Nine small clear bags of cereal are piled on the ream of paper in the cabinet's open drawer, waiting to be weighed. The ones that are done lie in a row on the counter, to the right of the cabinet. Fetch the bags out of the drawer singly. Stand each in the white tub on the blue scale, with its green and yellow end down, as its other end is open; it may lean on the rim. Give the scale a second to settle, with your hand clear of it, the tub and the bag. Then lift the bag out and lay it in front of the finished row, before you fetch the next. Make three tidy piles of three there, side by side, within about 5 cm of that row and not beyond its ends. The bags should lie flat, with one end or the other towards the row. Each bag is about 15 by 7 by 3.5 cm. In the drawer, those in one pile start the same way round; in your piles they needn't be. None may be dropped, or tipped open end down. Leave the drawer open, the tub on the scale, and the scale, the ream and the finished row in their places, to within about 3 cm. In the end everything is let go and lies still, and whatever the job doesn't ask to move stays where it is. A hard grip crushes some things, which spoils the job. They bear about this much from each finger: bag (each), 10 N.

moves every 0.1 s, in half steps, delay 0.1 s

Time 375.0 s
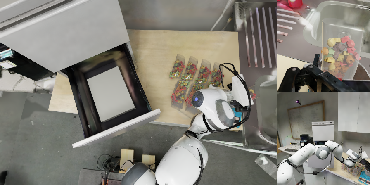C574 R619707291585552512515499401088e497635198

R513510517
R514512515
R514512515
R510508515
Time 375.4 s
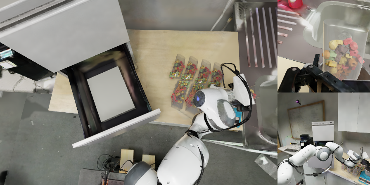C574 R621709292585552513516499401088e498638198

R504506514
R499502513
R498502512
R496500511
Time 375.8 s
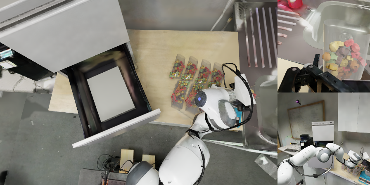C574 R622709292585551513516499401088e499640198

R497502510
R495502509
R496502507
R498502503
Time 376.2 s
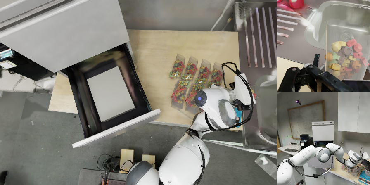C574 R622709293584552514517500401088e499641199

hold
hold
R501498498500500500472
R501498498500500500472
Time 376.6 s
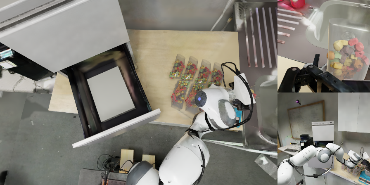C574 R621710294584552515517500401086e499641199

R501498498498500499475
R499498497498500499485
R498498499500500500495
hold
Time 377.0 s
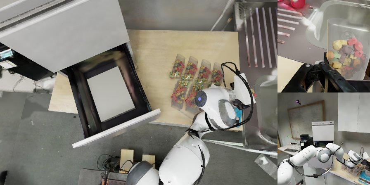C574 R622709294584552515517500401060e499640198

R497490498
R495480497
R490450497
R489422496
R483384493
R476362489
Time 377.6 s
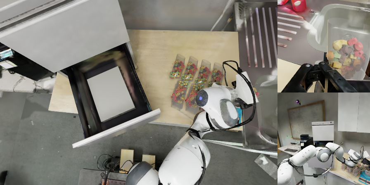C574 R623701295585551516518501402060e498637198

R472398484
R471442482494504506500
R472486480494504506500
R477510480494504506500
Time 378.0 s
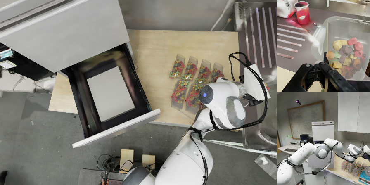C574 R622686295585550517519502402060e497630196

R480514482494504506500
R481508485495504504500
R485500487496504503500
R489496491
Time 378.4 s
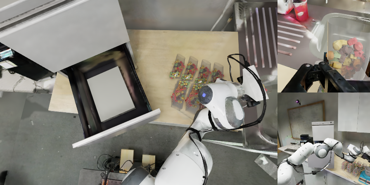C574 R620689294584552515518500402060e496628196

R492494493
R497496496
hold
hold
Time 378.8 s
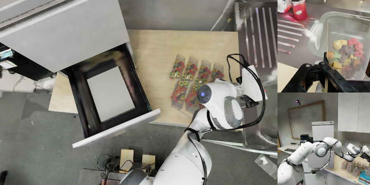C574 R619688293584552514517500401060e495626195

R503502502
R505500503
R505500503
R505500503
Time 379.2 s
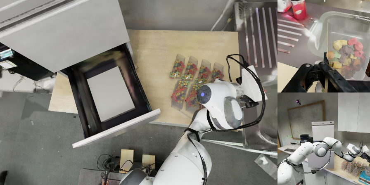C574 R619688293584552514517499401060e495626195

R505500503
R505500503
R505500503
R505500503
R505500503
R505500503
R505500503
R503500502
R503502504
R501502503
hold
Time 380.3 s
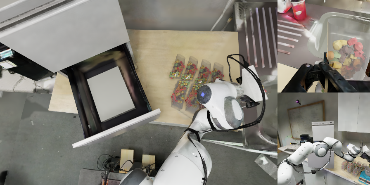C574 R619688293584552514517499401060e495627195

hold
hold
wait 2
R497464501503500504500
R496428500506502506500
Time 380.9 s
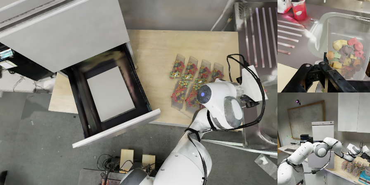C574 R619687293585551514517500401060e495626195

R484410500517508514500
R471406495526514524500
R458428493531518531500
R452454491533520535500
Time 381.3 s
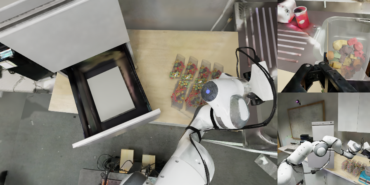C574 R619674295583554516510515402060e495623193

R448480491532522537500
R445498487533524539500
R442506488533526539500
R441508487536526538500
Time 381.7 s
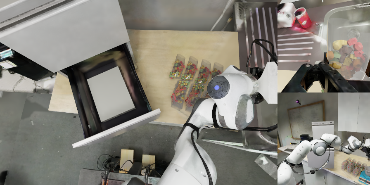C574 R615670295576563518495533406060e494619191

R441508487534528538500
R440510484533530539500
R439512486533530539500
R439512486533530539500
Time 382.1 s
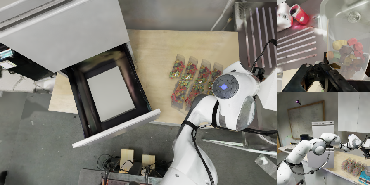C574 R610671295568571520475548416060e494617189

R437514485531532538500
R437516485529532539500
R436518487529532539500
R436518487529532539500
